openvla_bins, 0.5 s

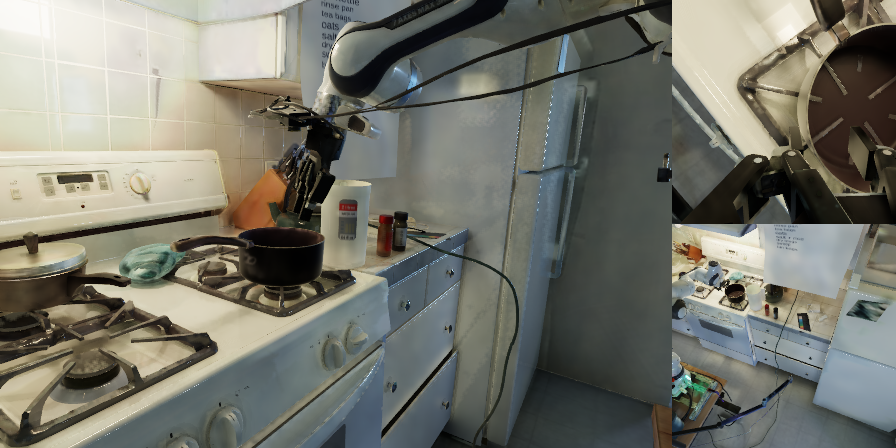R -65 -24 808, -33 92 20, -35 -31 88, 41. Camera 317, 5 -98 -20

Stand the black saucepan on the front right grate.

128 128 129 128 128 128 117
